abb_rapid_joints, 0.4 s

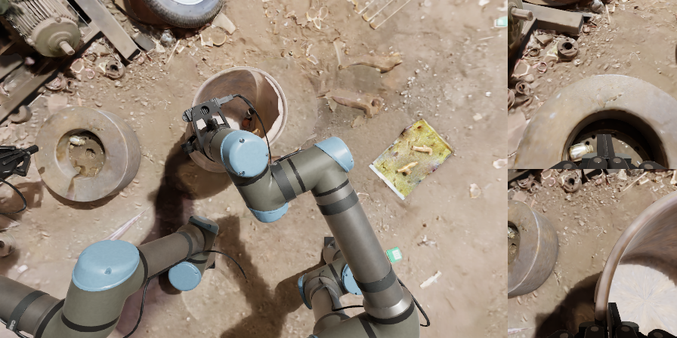R joints 116 -79 77 -110 -69 7, 491 193 398, 19 48 -86, 43 -82 -36, 7. L joints -20 -106 -77 -97 57 109, 457 738 307, 46 -36 -81, -59 -80 2, 0. Camera 451 17 1110, -8 4 -100, -1 -100 -4
T_ROB_R: MoveAbsJ [116.4,-78.9,77.2,-110.4,-68.9,6.6], vmax, fine, tool0;
T_ROB_R: g_MoveTo 6.6;
T_ROB_L: MoveAbsJ [-20.1,-106.2,-77.5,-97.3,57.3,108.8], vmax, fine, tool0;
T_ROB_L: g_MoveTo 0.0;

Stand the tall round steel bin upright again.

T_ROB_R: MoveAbsJ [119.1,-77.9,76.4,-111.6,-72.7,8.1], vmax, fine, tool0;
T_ROB_R: g_MoveTo 0.0;
T_ROB_L: g_MoveTo 0.1;
